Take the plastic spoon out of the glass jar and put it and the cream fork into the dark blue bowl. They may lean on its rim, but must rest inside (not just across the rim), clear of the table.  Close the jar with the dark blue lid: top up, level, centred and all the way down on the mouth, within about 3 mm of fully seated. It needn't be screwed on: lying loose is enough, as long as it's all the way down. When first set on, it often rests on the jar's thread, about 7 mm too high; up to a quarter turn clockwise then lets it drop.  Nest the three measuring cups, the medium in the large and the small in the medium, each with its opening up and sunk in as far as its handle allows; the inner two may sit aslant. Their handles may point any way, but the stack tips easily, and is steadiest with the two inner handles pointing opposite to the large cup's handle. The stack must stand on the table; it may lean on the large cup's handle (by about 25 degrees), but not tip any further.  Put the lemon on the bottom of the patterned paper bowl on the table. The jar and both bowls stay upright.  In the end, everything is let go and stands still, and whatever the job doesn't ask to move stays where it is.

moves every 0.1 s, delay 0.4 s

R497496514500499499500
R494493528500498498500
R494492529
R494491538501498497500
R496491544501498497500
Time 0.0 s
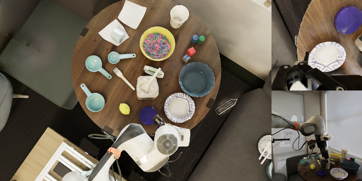C582 R531833253509598517436493576088e435760162

R496491547502498497500
R496490552502498497500
R496490554502498497500
R496490552501498497500
R496491553501498497500
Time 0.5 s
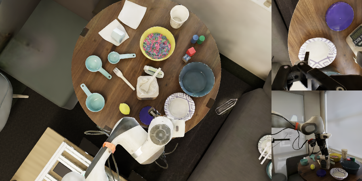C582 R527831263512598518432495573088e436760165

R496491554501498497500
R497491553501499497500
R498491554501499496460
R498491553501498496460
R500492549501498496460
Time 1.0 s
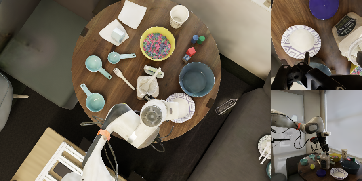C582 R523828279515597520428496570088e440759171

R502493538501499496462
R504495533501500497472
R504496529501500497483
R504496527500500497493
R504497525500500497500
